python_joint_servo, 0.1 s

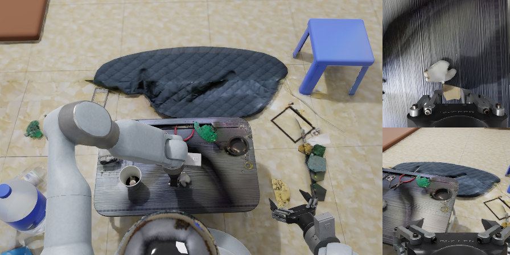R joints -120 74 72 135 20 -32 -36, 296 -335 450, 78 20 -59, 25 -97 0, 102. L joints -35 -87 114 -90 -82 35 14, 406 13 274, 0 0 -100, -100 7 0, 31. Camera -40 -24 1542, 47 -2 -88, -4 -100 0
right.servo_j([-2.097, 1.300, 1.251, 2.361, 0.356, -0.556, -0.627])
right.gripper.move(0.102)
left.servo_j([-0.607, -1.522, 1.993, -1.569, -1.431, 0.606, 0.238])
left.gripper.move(0.031)

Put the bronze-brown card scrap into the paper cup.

left.servo_j([-0.633, -1.515, 1.989, -1.596, -1.432, 0.610, 0.244])
left.gripper.move(0.026)
